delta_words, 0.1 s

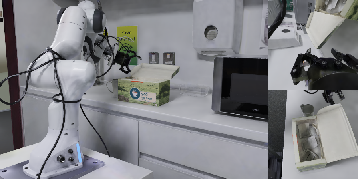R 30 149 1648, 92 38 -12, -37 93 4, 88. Camera 321, 0 18 98, 100 0 0

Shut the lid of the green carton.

R right 20 down 4 near 11 tipaway 0 close 1
